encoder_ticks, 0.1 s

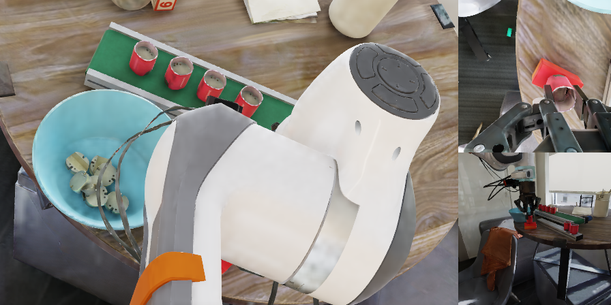R joints 0 0 -27 -114 -2 115 88, 496 -258 65, -1 0 -100, 92 -39 0, 27. Camera 298 0 711, 40 -34 -85, -14 -94 31
2052,2050,1738,748,2029,3359,3048,27

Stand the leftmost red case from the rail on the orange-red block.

2051,2054,1738,754,2031,3355,3047,0
